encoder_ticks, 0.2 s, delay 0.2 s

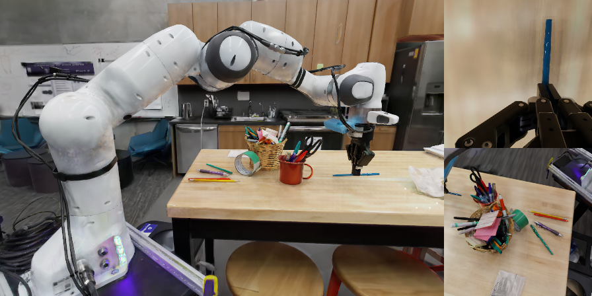R joints -29 55 -8 -56 7 111 19, 644 -433 39, -4 -1 -100, 82 57 -4, 7. Camera -191 -515 323, 76 59 -26, 61 -79 -1
1722,2671,1951,1406,2126,3306,2263,7

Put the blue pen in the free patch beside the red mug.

1722,2678,1960,1385,2141,3352,2272,20
